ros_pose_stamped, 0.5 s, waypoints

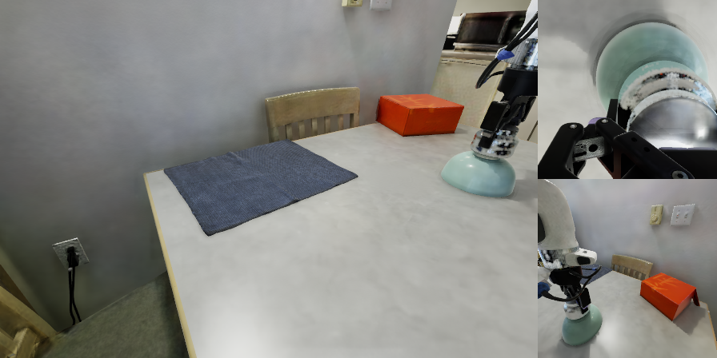R 507 -108 108, 1 0 -100, 1 100 0, 80. Camera 267 632 343, 76 -42 -50, -49 -87 -1
pose: {position: {x: 0.5072, y: -0.1084, z: 0.1080}, orientation: {x: 0.003, y: 1.000, z: 0.002, w: 0.005}}
gripper: {position: 0.0798}

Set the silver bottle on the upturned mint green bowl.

pose: {position: {x: 0.5075, y: -0.1102, z: 0.0925}, orientation: {x: 0.001, y: 1.000, z: -0.006, w: 0.001}}
gripper: {position: 0.0660}
